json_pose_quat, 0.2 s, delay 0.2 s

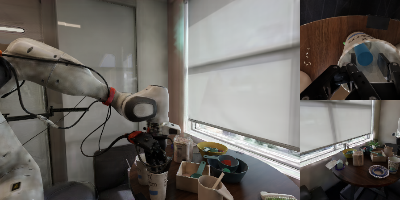R 433 -64 90, 0 1 -100, -20 98 1, 41. Camera 161 -556 423, 45 89 -7, 89 -45 -1
{"arm": {"position": [0.433, -0.064, 0.090], "rotation": [0.001, -0.100, 0.995, 0.005], "gripper": 0.041}}

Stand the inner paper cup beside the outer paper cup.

{"arm": {"position": [0.434, -0.066, 0.088], "rotation": [0.006, -0.105, 0.994, 0.001], "gripper": 0.042}}
